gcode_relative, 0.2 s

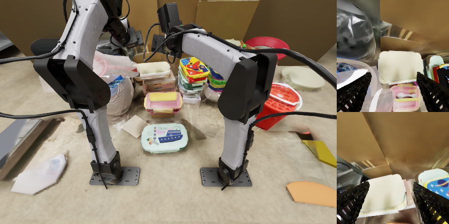R 512 22 304, 86 18 -48, 4 -96 -27, 93. L 485 179 310, 60 -10 -79, 15 -96 23, 93. Camera -86 1 553, 62 1 -78, 1 -100 -1

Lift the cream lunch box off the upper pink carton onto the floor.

T1 G91 G1 X3.7 Y1.6 Z-7.4 A-0.2 B0.9 C0.0 S93.7
T2 G91 G1 X5.4 Y1.1 Z-6.8 A0.0 B0.0 C0.0 S93.6
